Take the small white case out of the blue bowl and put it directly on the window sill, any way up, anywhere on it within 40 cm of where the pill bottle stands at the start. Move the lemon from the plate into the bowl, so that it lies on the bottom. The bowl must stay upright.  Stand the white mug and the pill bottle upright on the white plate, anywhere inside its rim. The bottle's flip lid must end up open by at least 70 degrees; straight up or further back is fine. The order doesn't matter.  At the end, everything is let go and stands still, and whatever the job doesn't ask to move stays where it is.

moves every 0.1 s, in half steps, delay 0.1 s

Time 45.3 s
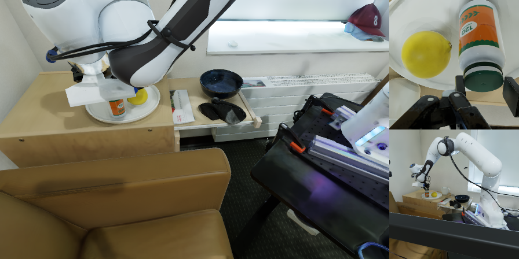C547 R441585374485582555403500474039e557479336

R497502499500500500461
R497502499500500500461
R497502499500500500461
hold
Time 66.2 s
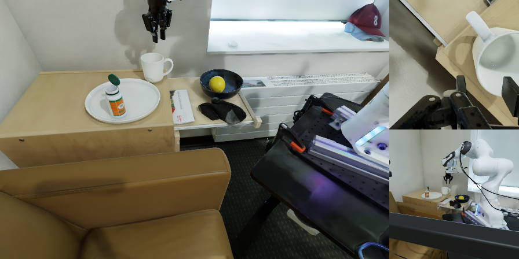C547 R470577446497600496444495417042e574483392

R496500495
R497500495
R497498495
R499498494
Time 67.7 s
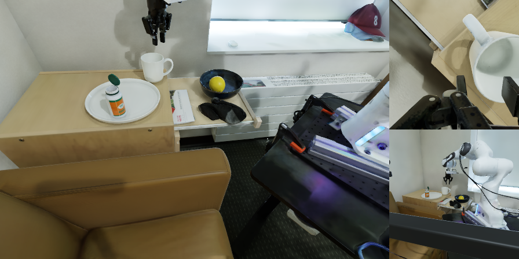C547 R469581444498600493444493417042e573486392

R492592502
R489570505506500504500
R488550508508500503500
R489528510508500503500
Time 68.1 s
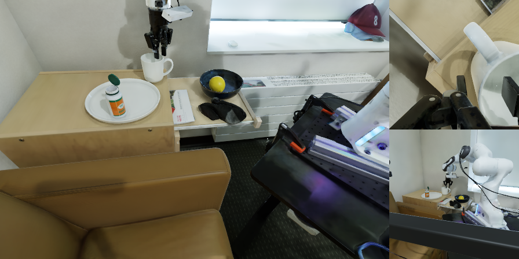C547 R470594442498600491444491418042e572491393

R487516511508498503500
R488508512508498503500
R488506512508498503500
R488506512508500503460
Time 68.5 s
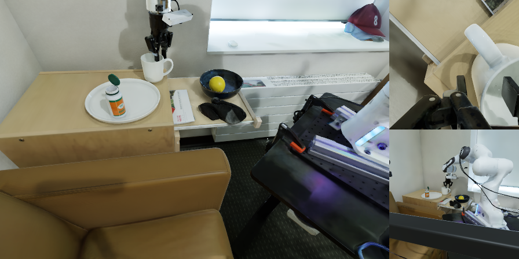C547 R470596442498600491444491418042e572492393

R488506512508500503460
R488506512508500503462
R489508510507500501472
R494506505506500499482
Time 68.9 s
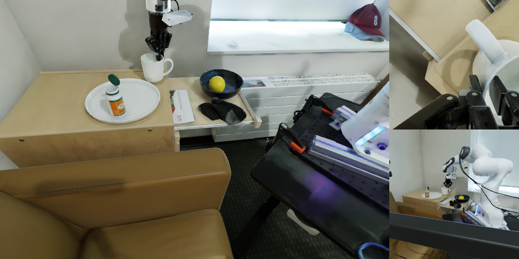C547 R469596443497600493444492417007e572492393

R495504504504500500493
R502508504504500498493
R504508503502500499493
R504508503
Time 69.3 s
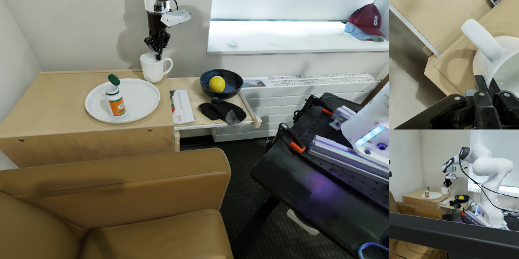C547 R468595443496600494445493417006e571492392

R504508503
R504508503
R504508503
R504496503
R504484503
R504454503
R505424502
R505414502
R507408497
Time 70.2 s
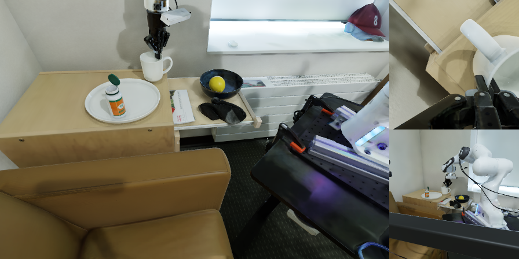C547 R467594444496600495445494417006e571492392

R512422492
R514440489496502495494
R515454486496502495494
R515462484496502495494
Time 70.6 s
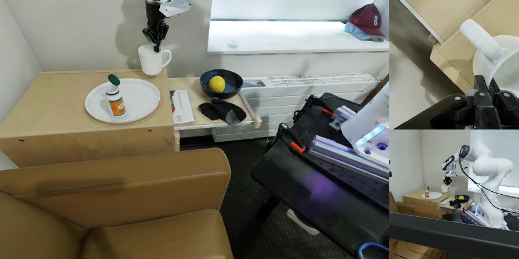C547 R467588446495600497445495417006e572489392

R515462484496502495494
R515462484496502495494
R513464485
R509472487
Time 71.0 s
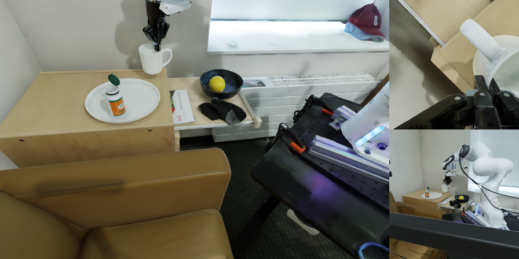C547 R468585445496600497444495417006e572488392

R507486488
R505498493
R505506496
R502508499
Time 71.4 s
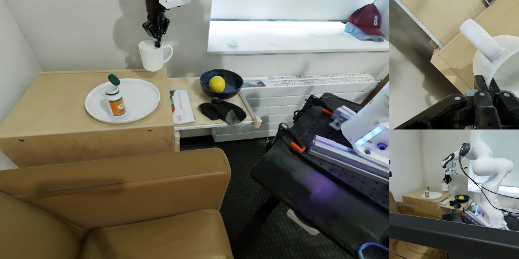C547 R469582444498600496444496417006e573485391

R498504501
R494500501
R492498502
R492500502
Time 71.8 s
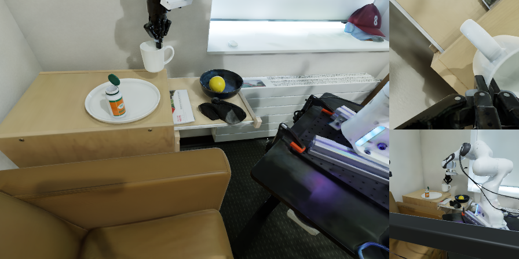C547 R469583443498600495444494418006e573485392

R492500502
R493500503
R494500505
R494500505
R495500504
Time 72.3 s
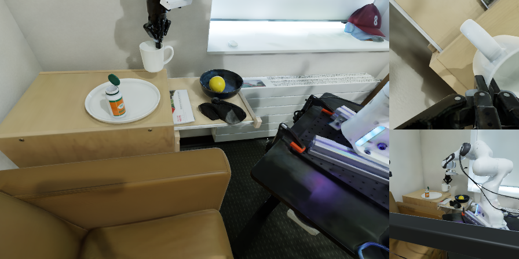C547 R469583443497600495444494418006e573485392

R495500504
R497502504
hold
hold
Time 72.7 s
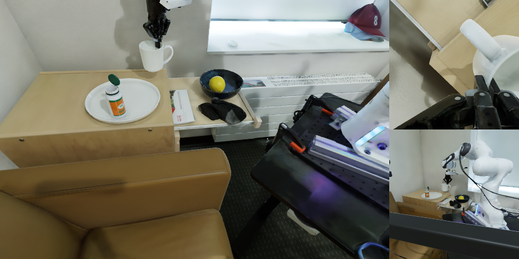C547 R469582444497600495444494417006e573485391

hold
R490504489
R483504475
R461502437
R440502402
R422502369
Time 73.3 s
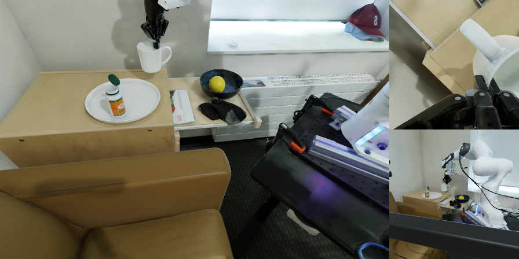C547 R465582438496600494446493416006e571485389

R410502350
R420518365500504500494
R432534391
R457552438500506500494
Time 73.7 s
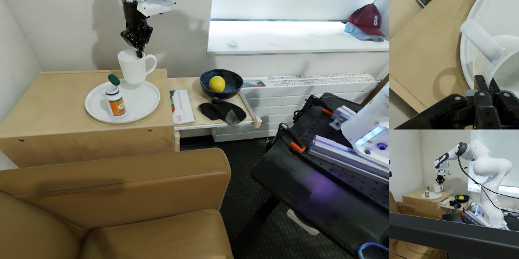C547 R454582417497600494447493416006e566486382

R475564476500508500494
R488560503502508499494
R494550514502506499494
R494534512503506501494
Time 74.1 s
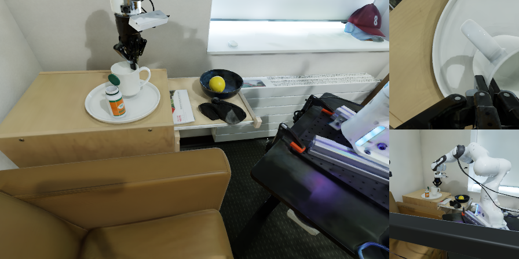C547 R450590411497600493446492416006e563491380

R492524506
R493514503
R495512503
R496510502
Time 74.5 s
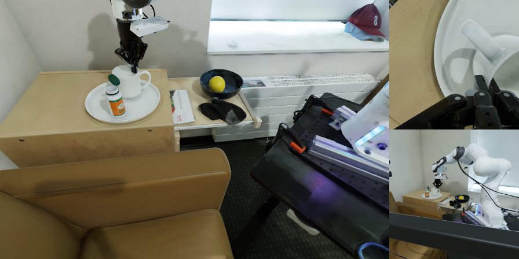C547 R450593412496600493445492417006e562493380

R496510502
R496510502504504498530
R496510502504504498530
R496510502504504498528
R500512500504502498518
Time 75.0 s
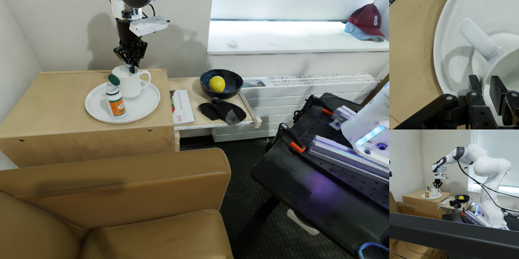C547 R449593412495600493445492417028e562494380

R503512501503500496508
R504508505
R503504505
R504500505
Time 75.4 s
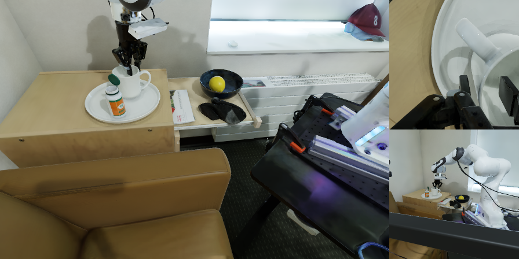C547 R449594411496600494444493417036e562495379

R505498502
R504498500
R506498499
R505498497
